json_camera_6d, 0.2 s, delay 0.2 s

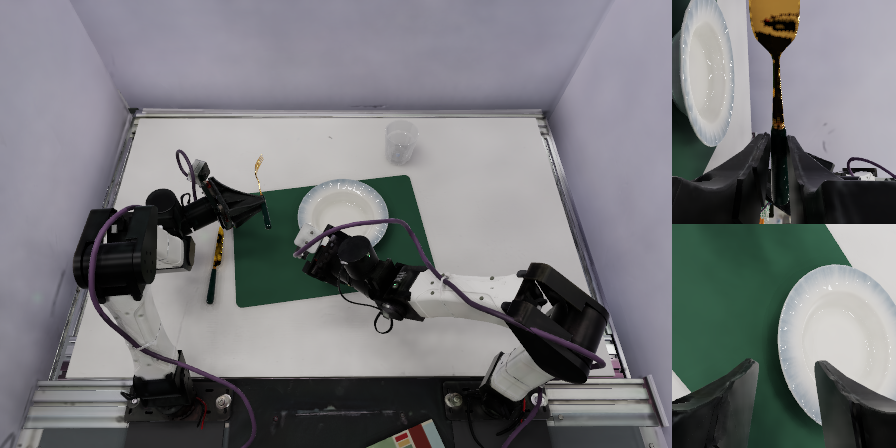R -21 55 951, -61 -32 72, 49 -87 3, 42. L -165 -49 976, 85 -45 28, -1 -53 -85, 11. Camera 953, 0 -51 -86
{"right": {"position": [-0.021, 0.055, 0.951], "rotation": [-0.618, -0.368, -0.695, 0.490, -0.871, 0.025], "gripper": 0.042}, "left": {"position": [-0.165, -0.049, 0.976], "rotation": [-0.530, -0.719, 0.450, -0.005, -0.527, -0.850], "gripper": 0.011}}

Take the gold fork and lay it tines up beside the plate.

{"right": {"position": [-0.038, 0.040, 0.943], "rotation": [-0.335, -0.675, -0.658, 0.619, -0.684, 0.386], "gripper": 0.042}, "left": {"position": [-0.166, -0.049, 0.976], "rotation": [-0.530, -0.719, 0.449, -0.005, -0.527, -0.850], "gripper": 0.000}}
